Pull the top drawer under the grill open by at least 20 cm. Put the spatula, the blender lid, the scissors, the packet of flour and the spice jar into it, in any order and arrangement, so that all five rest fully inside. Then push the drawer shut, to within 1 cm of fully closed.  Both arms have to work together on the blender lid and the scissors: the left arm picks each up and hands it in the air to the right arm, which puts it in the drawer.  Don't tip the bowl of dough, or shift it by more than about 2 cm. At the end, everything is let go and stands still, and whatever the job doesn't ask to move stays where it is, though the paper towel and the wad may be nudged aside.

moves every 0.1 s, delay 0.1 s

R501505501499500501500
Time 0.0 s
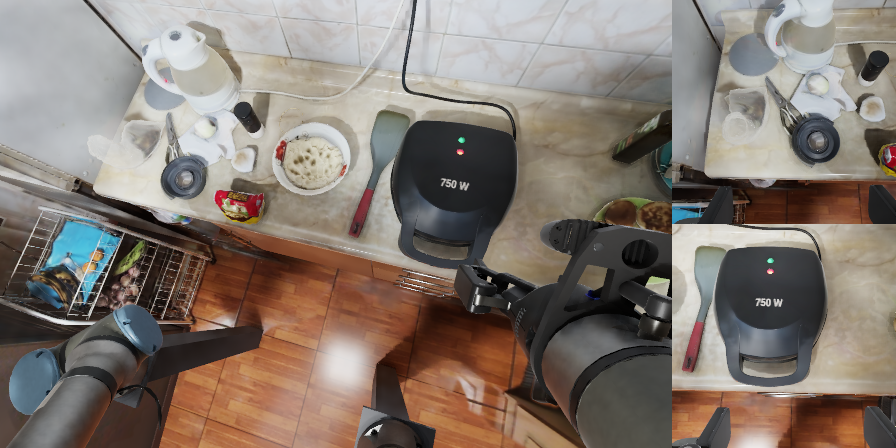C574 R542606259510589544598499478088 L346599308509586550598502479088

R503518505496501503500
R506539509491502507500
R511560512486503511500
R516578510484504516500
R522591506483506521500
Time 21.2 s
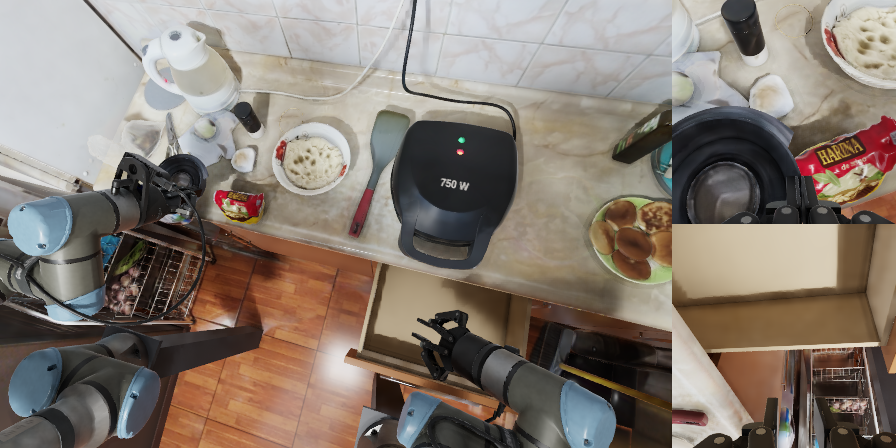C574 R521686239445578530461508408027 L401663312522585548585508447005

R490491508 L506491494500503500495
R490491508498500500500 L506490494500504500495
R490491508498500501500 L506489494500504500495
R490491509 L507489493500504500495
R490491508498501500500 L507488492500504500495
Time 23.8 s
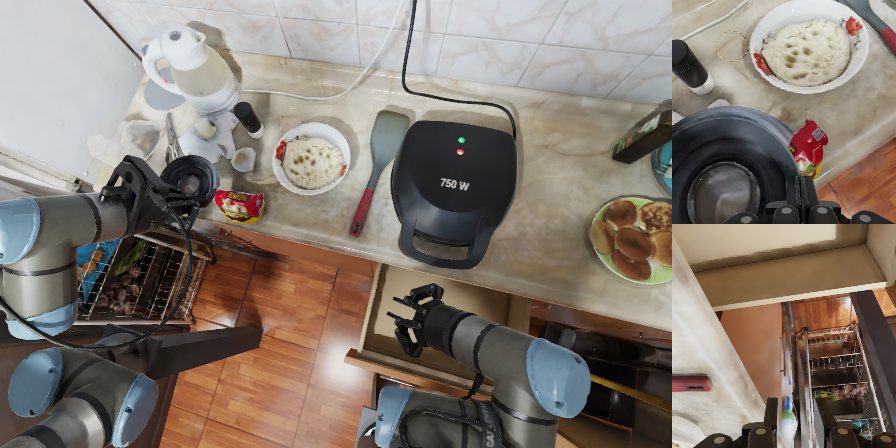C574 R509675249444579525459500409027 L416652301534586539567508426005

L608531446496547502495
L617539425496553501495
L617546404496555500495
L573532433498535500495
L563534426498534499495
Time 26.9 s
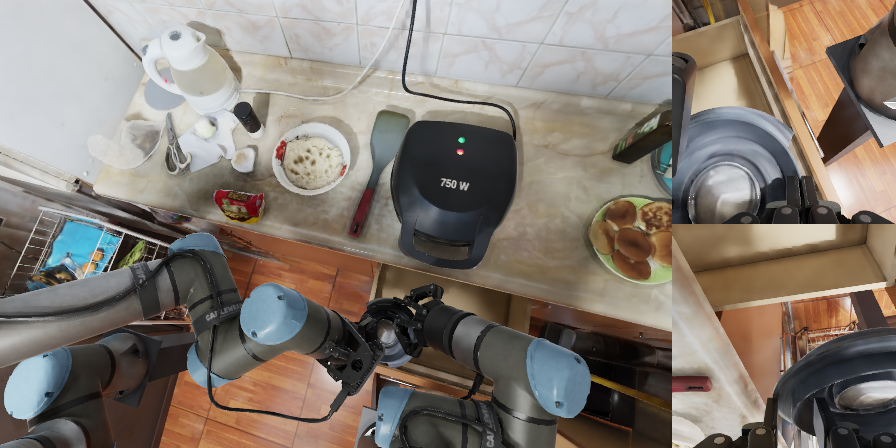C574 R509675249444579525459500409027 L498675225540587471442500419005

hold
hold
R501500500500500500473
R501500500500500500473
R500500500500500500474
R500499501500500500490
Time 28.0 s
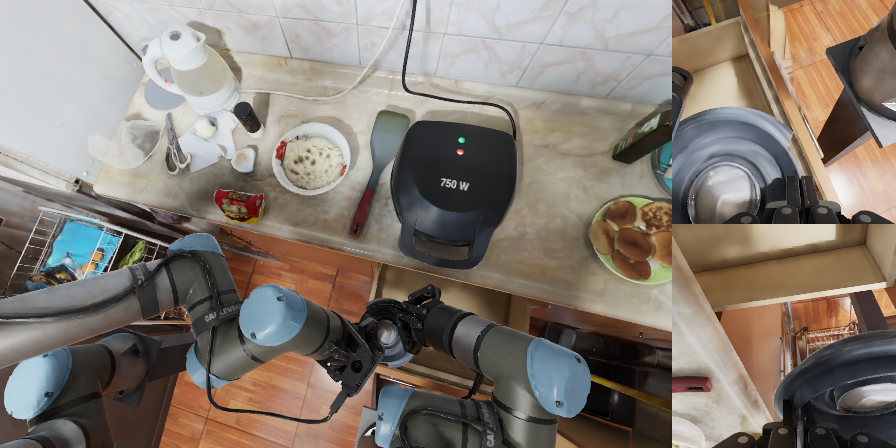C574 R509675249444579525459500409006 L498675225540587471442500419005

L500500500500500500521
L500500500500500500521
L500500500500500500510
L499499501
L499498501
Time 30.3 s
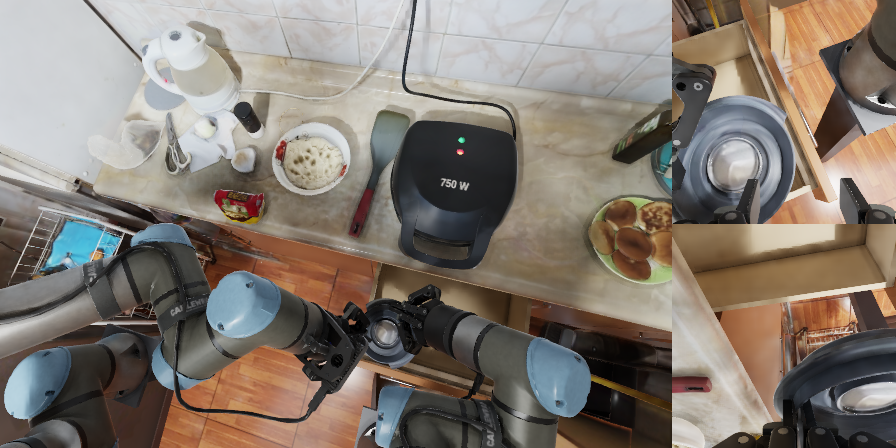C574 R509675249444579525459500409006 L492665228540587471442500418056

L483505549500481503500
L472507574500471504500
L458508591500463505500
L445509602500456504500
L430510607500450504500
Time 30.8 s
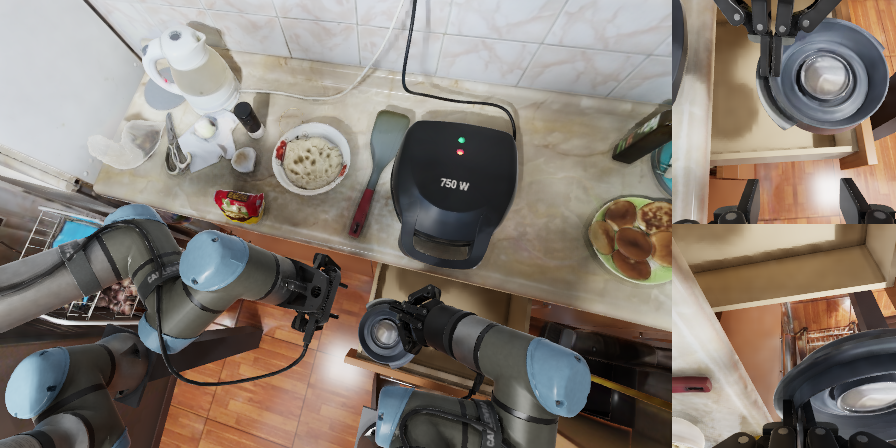C574 R509675249444579525459500409006 L479668256544589488478497402056

L417510607500447503500
L407510600500445502500
L400508590501445501500
L397507575501446500500
L399506561501450499500
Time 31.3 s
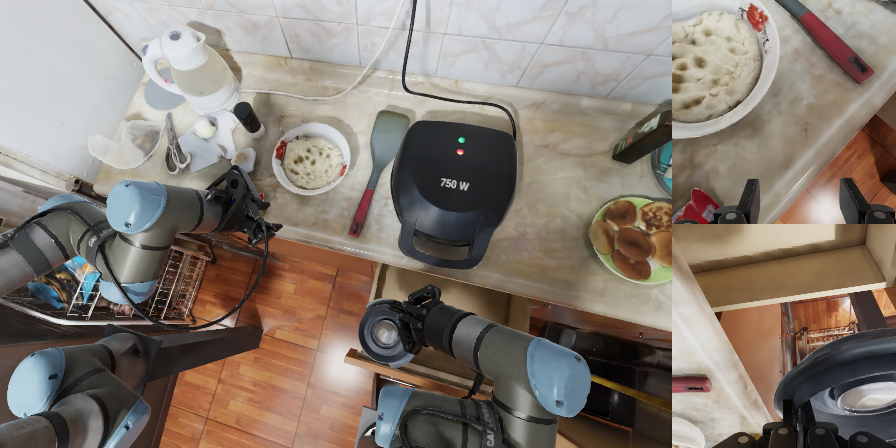C574 R509675249444579525459500409006 L439672301535591523559498420056

L407505546502456498500
L422504533502463498500
L440502522502472499500
L463501512501483499500
L483500505501493500500
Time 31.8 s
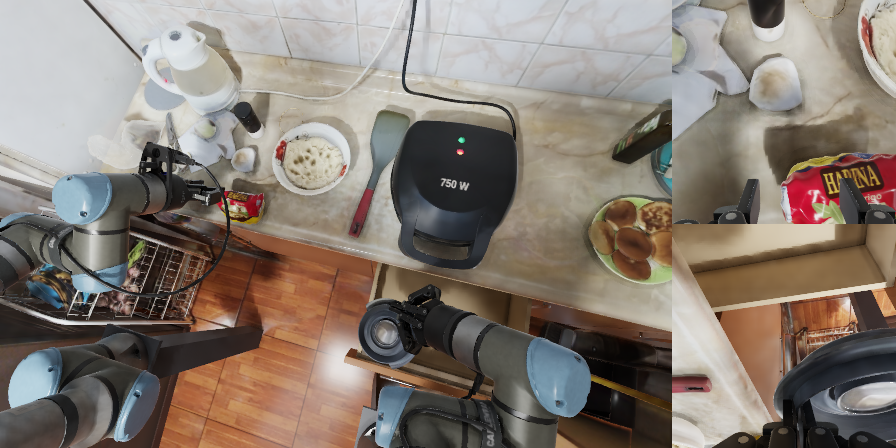C574 R509675249444579525459500409006 L402675319516590541595497468056

L496500501
hold
hold
hold
L489503512501495500500
L460513539501481501500
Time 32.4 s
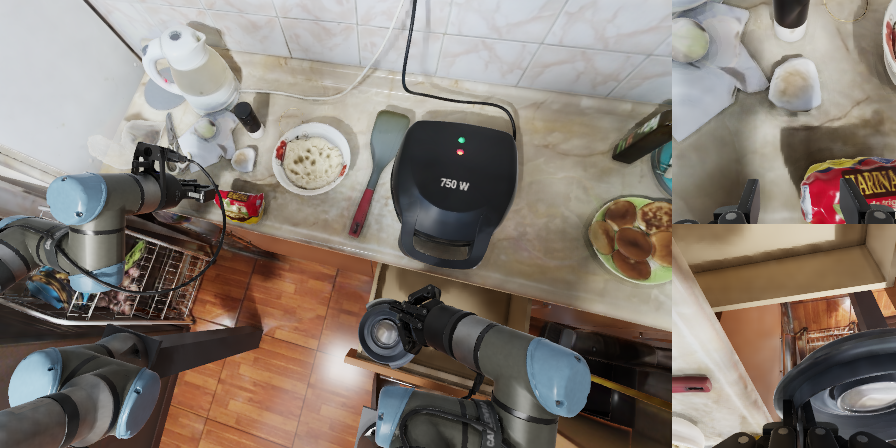C574 R509675249444579525459500409006 L399675320515589543596498472056

L420524568502465501500
L392533580504455502500
L389534567505457502500
L417526543503469502500
L459512519501486500500
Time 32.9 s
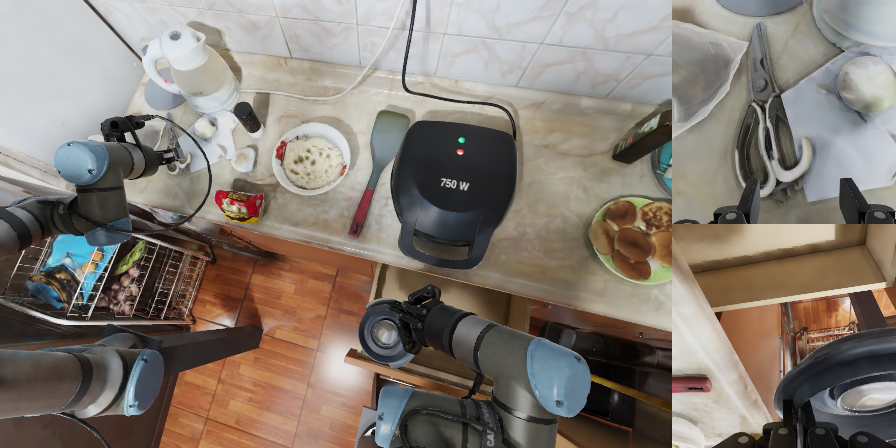C574 R509675249444579525459500409006 L361686346487587548597500526056

L489502506500497500500
hold
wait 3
R500503500 L500502502
R501506500 L499505503
R502512500 L498510505
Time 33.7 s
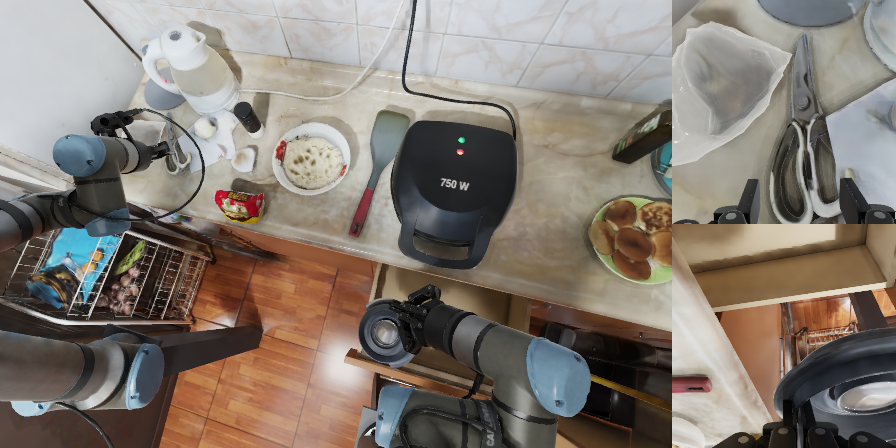C574 R509676249444579525459500409006 L355689349483587547594500533056

R503515500 L497513506
R502517500 L496515507
R502516499 L496514507
R502516499 L496513507
R502516499 L497513507
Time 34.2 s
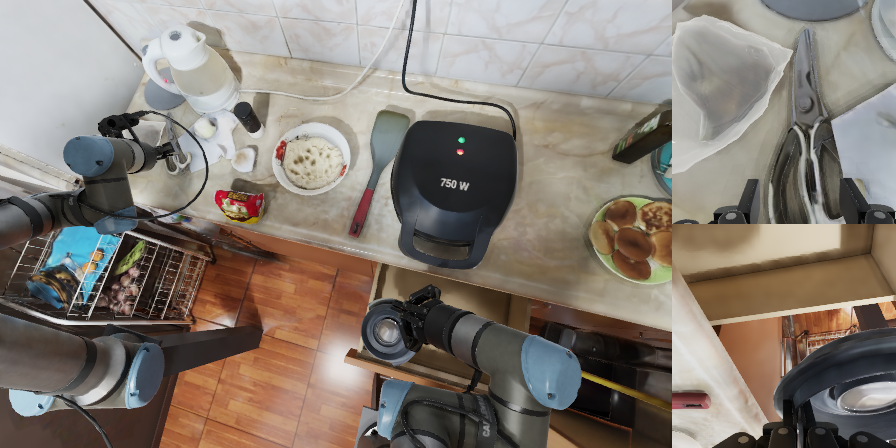C574 R510682249444579525459500409006 L353694352483587547594500533056

R502516500 L498512504
R502516499 L499511502
R503516499 L499510500
R502516499 L499511500
R502516500 L499509499
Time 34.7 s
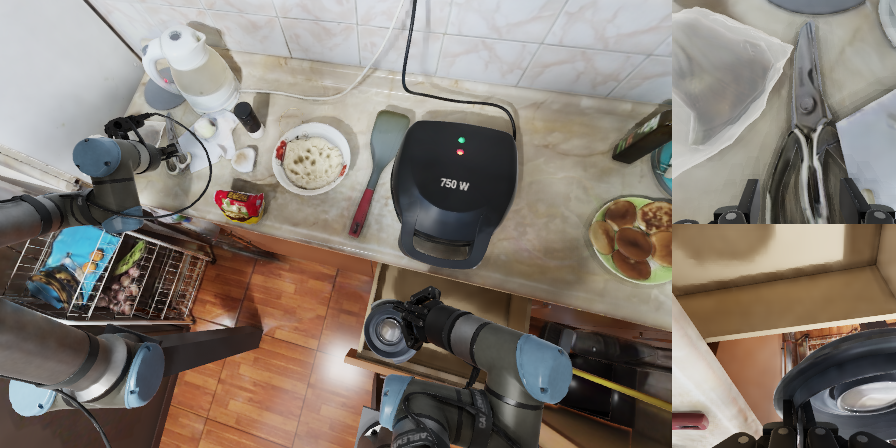C574 R512689249444579525459500409006 L353699354483587547594500533056

R502516500 L500508499
R503516499 L500506499
R502516499 L500506500
R502516499 L500506499
R502516499 L500506499
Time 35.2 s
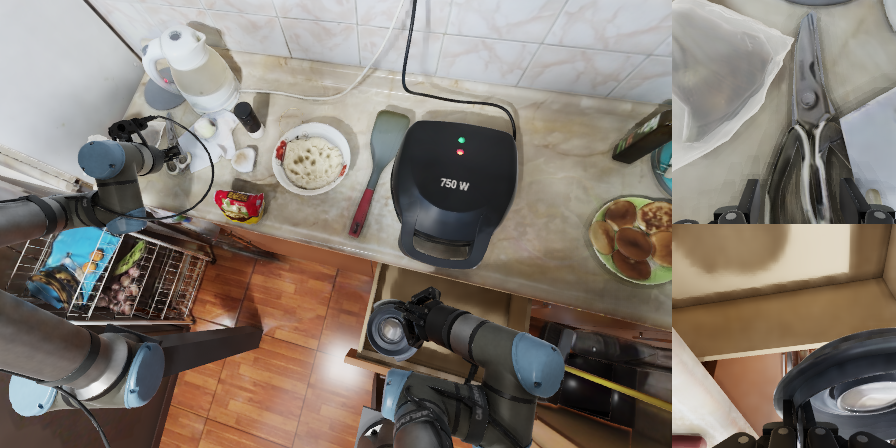C574 R513697249444579525459500409006 L353702354483587547594500533056

R502516499 L500505499
R502516499 L500504499
R502516500 L500502499500501500460
R503516499 L500502499500501500460
R502516499 L499502499500500500460
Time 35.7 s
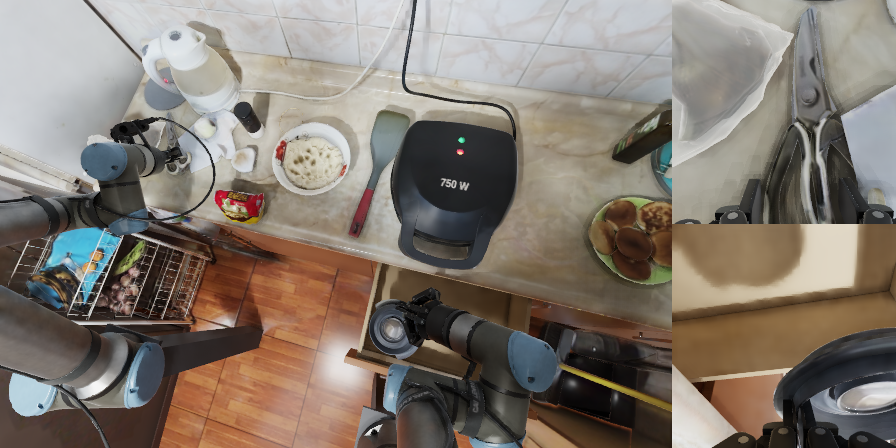C574 R514704249444579525459500409006 L353703354484587547595500533050

R502515499 L499501500500499500460
R502515500 L499501499500500500460
R502516500 L499501499500501500460
R502516500 L496499499500503500490
R502516500 L494497498500505500490
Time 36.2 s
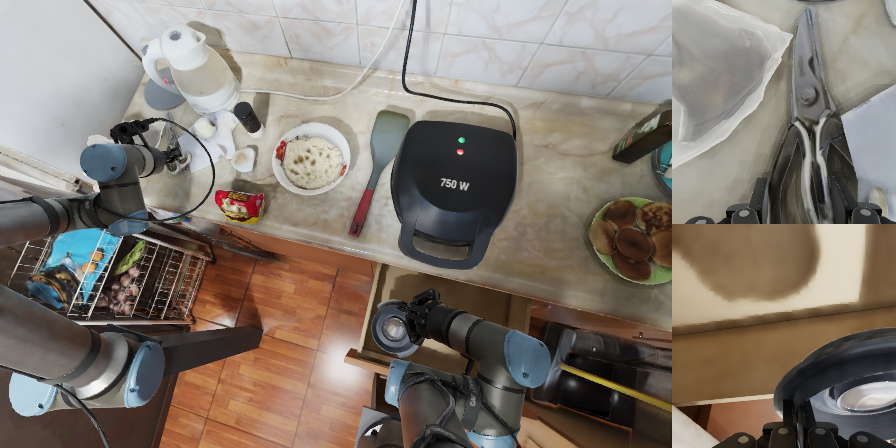C574 R515711249444579525459500409006 L353703354484586548595500532045

R503515500 L491496498500508500490
R503516500 L490494499500509500490
R502515500 L490492500500508500490
R502516500 L492491499500506500490
R502515500 L495488500501504500490
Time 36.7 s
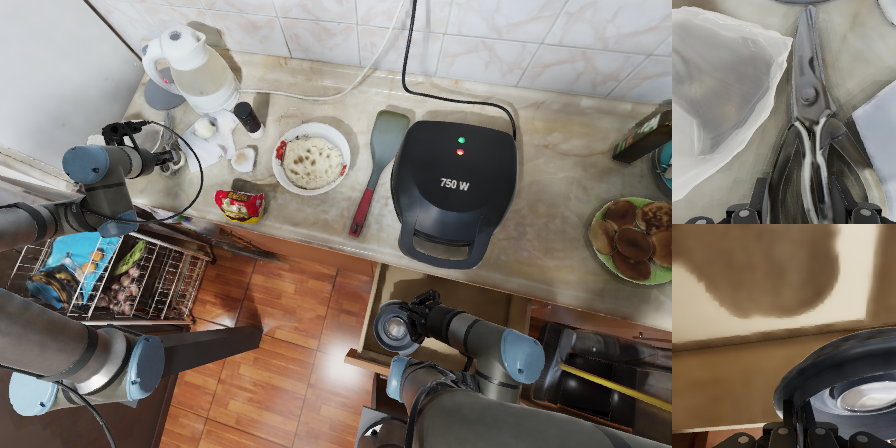C574 R516718249444579525459500409006 L349701353490587549598500520045

R503516500 L497485500
R502515500499500501495 L499483500
R502516500 L500484499
R502516500 L502487498500501500490
R503516499 L504489496500502500490
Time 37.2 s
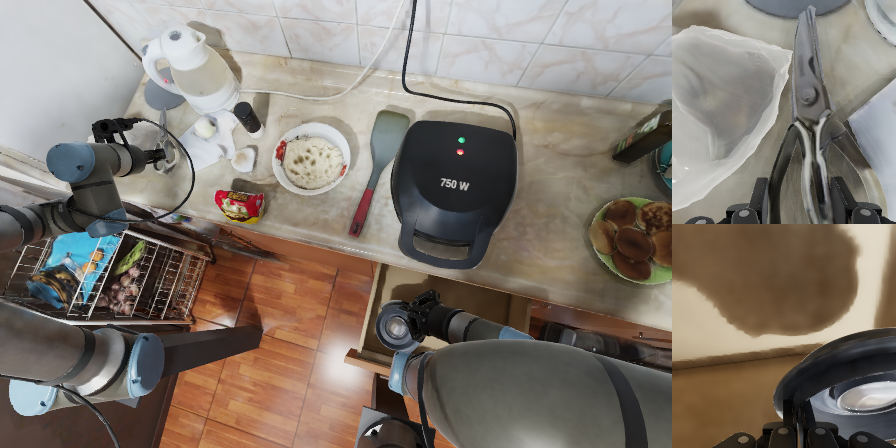C574 R517726249443579524459498409005 L348696352491587549598500518045

R503516499 L505491495500503500490
R502515500 L506492494
R501515500 L506493494501502500490
R501515500 L506493493501502500490
R499515498 L506493493501503500490
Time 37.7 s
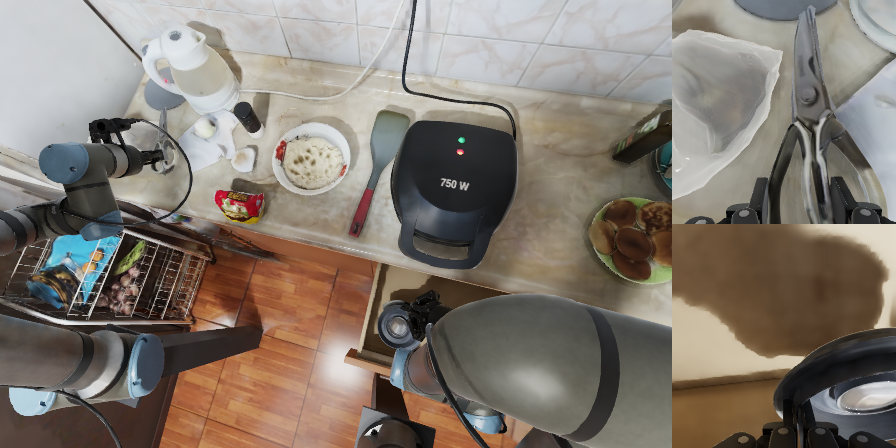C574 R519733249443579524459498409005 L350692349493587549599500514045

R496514497 L506492494
R493514496 L506493493500503500490
R492514495 L506492493
R492514495 L506492493500503500490
R492513495 L506493493
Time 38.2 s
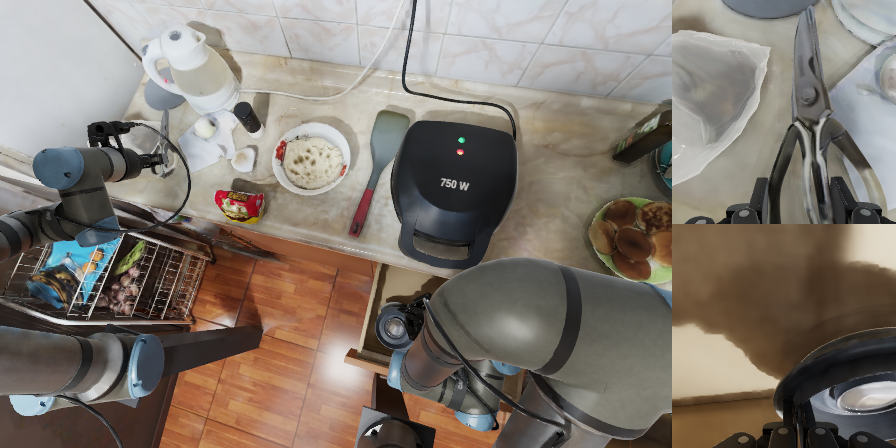C574 R517739248443579524459499409005 L352690346495587550599500510045

R494512496 L506493493500503500490
R496511497 L506493493
R498510498 L506493494500503500490
R498509499 L506493493
R499506500 L506493493501503500490
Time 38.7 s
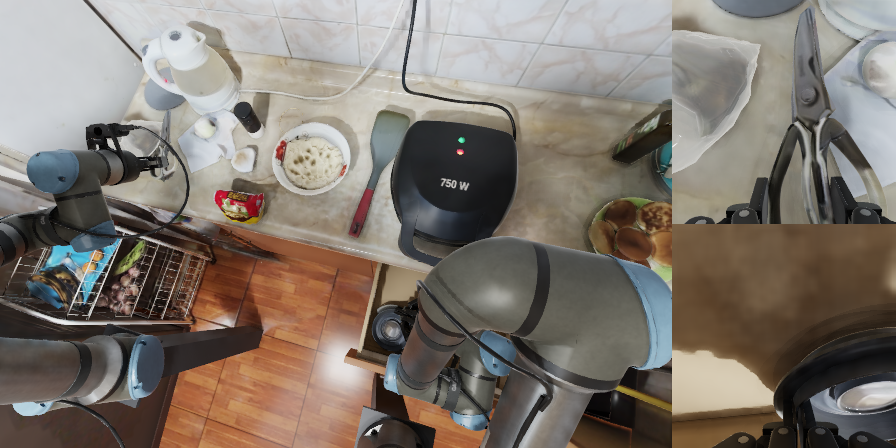C574 R515745247443579524459498409005 L355687343497587549600500507045

R500505500 L506493493
R500502500 L506493494501503500490
L506492494
R500500500500500500521 L506493493500503500490
R500500500500500500521 L506493493
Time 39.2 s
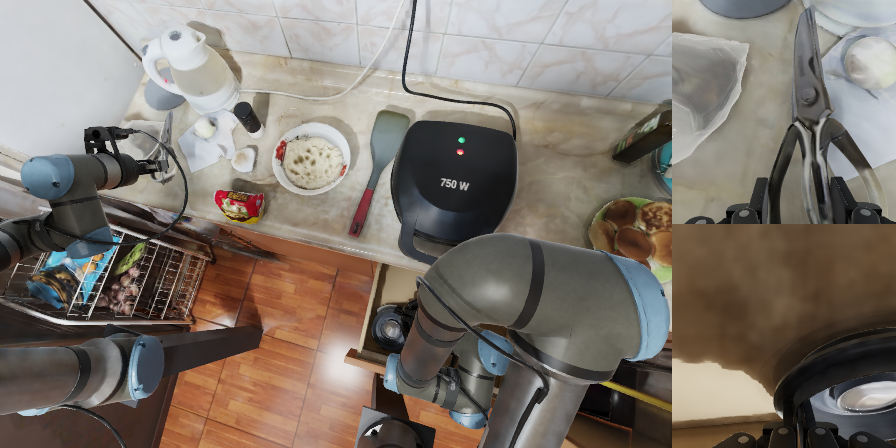C574 R514746247443579524459498409005 L357684340499587550600500503045

R500497500500500500521 L506493493500503500490
R500494500500500500508 L506493493
R500488500 L506493493500503500490
R500485500 L506493493
R500483500 L506492492500503500490
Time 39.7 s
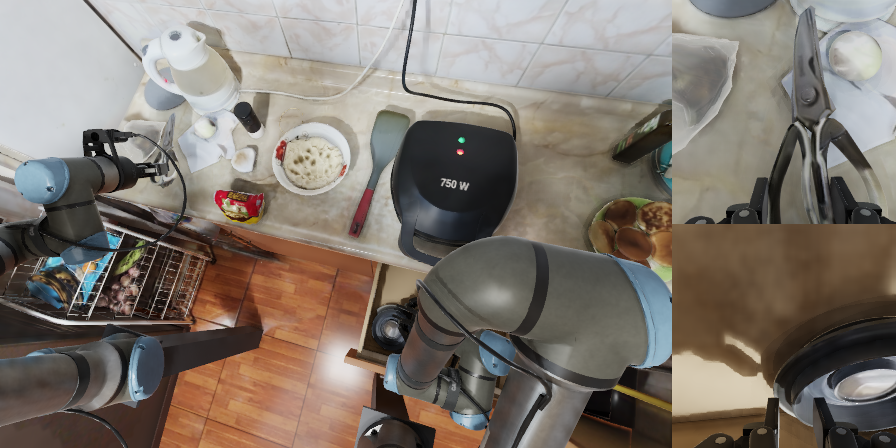C574 R514744247443579524459498409026 L360682337501587550600500499045

R500485500 L506493493
R501485500 L506493493501503500490
R502484499 L506494494
R503483499 L506493493500503500490
R503483499 L506493493
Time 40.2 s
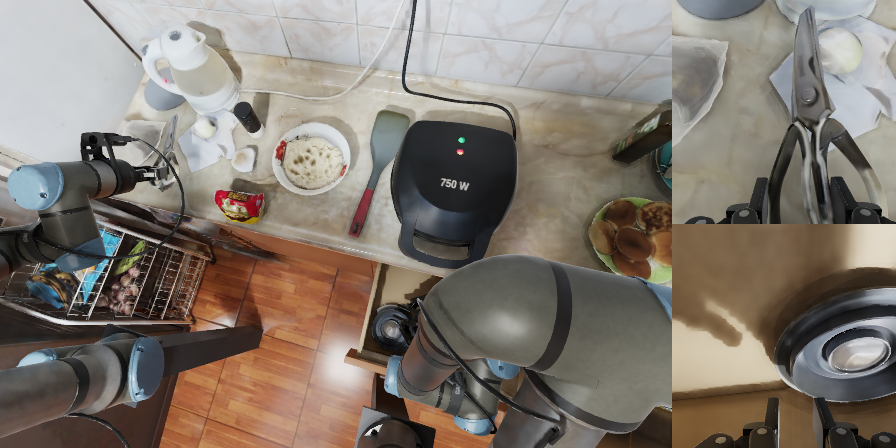C574 R515737246443579524459498409026 L362679333502587550600500496045

R503483500 L506493493500503500490
R503483499 L506493494
R503484499 L506493493501503500490
R502484499 L506493493
R502484500500499498522 L506493493500503500490
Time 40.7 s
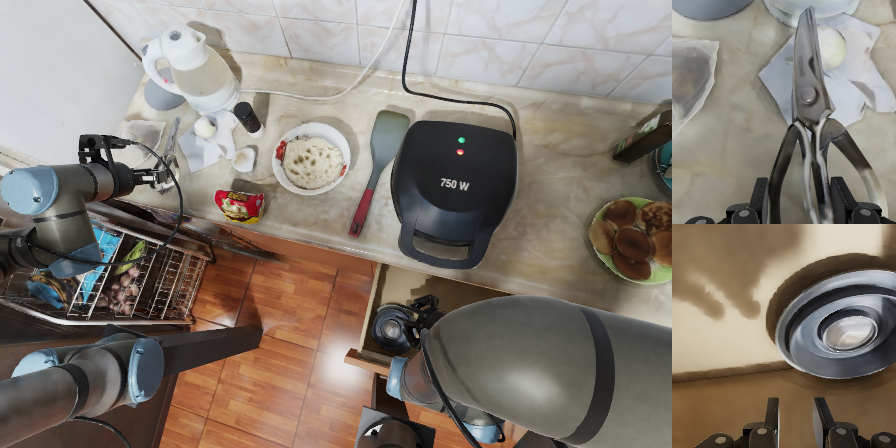C574 R516729246443579524459498409026 L365676330504587550600500492045

R501483499499499497522 L506493493
R501483499499499496521 L506493493500503500490
R501484499499499497507 L506493493
R501484499499499496500 L506494493501503500490
R501484499499498496500 L507493493
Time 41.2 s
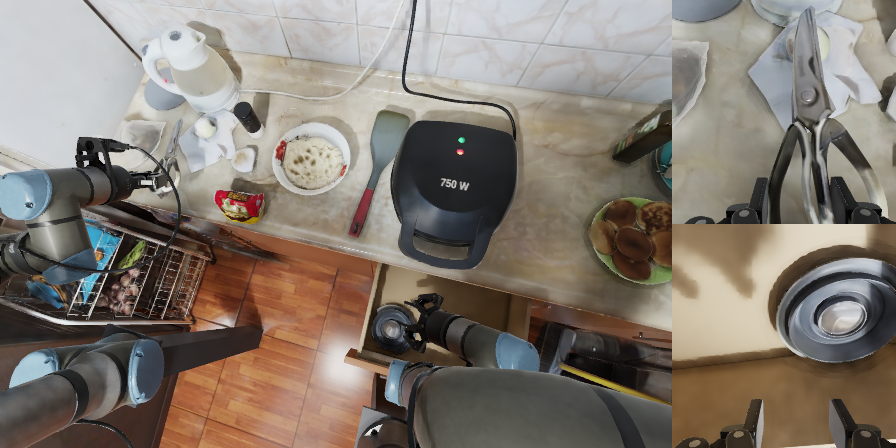C574 R517722246447582522460499408048 L367674327506587549599500488045

R500483499498499495500 L507493493500503500490
R501484500498498495500 L506493493
R500484500498499495500 L505493493500503500490
R501484499499498496500 L506492494
R500484499499499496500 L506493493501503500490
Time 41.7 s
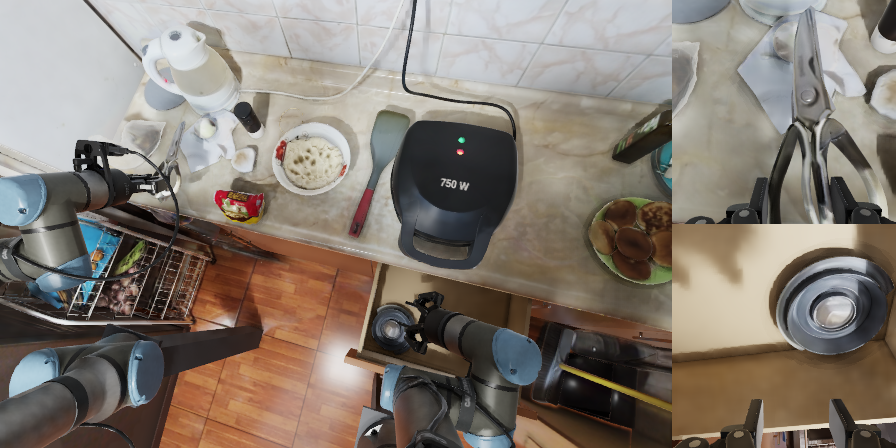C574 R517715245453586519462499407048 L370671324508587549599500485045

R501484499499498495500 L506493493
R501484500499499495500 L506493493500503500490
R501484500499499495500 L506493493
R501484500499499496500 L506492494500503500490
R500484500499498495500 L506492494
